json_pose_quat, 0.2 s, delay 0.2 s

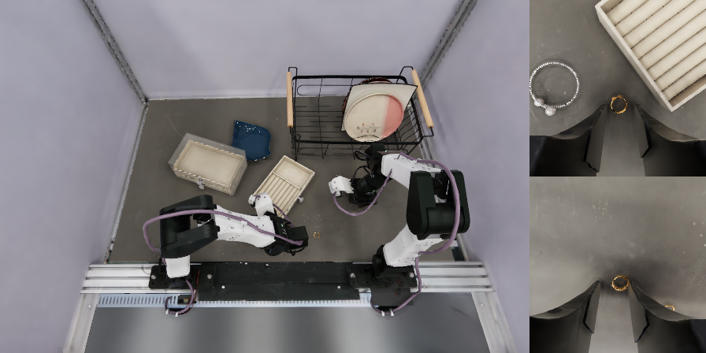R 248 -271 17, -7 36 -93, 99 14 -1, 37. L 153 48 19, 68 21 -71, 31 -95 2, 37. Camera -160 18 946, 48 3 -88, 0 -100 -3
{"right": {"position": [0.248, -0.271, 0.017], "rotation": [0.146, -0.644, -0.741, -0.118], "gripper": 0.037}, "left": {"position": [0.153, 0.048, 0.019], "rotation": [0.051, -0.911, -0.150, -0.380], "gripper": 0.037}}

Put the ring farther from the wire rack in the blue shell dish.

{"right": {"position": [0.253, -0.271, 0.014], "rotation": [0.141, -0.649, -0.737, -0.126]}, "left": {"position": [0.153, 0.051, 0.016], "rotation": [0.060, -0.912, -0.148, -0.377]}}
